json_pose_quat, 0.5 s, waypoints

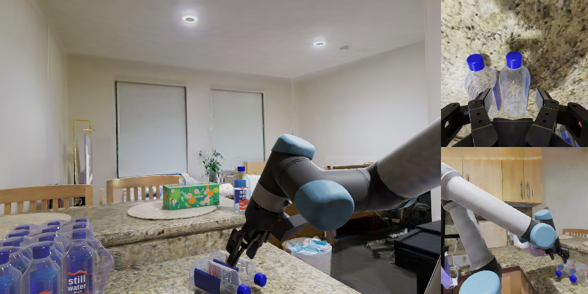R 428 -28 112, 49 1 -87, 0 100 1, 59. Camera 35 426 357, 71 -70 2, -70 -71 -2
{"arm": {"position": [0.428, -0.028, 0.112], "rotation": [0.254, -0.001, 0.967, 0.003], "gripper": 0.059}}

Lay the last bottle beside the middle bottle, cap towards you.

{"arm": {"position": [0.429, -0.029, 0.120], "rotation": [0.256, -0.001, 0.967, 0.002]}}
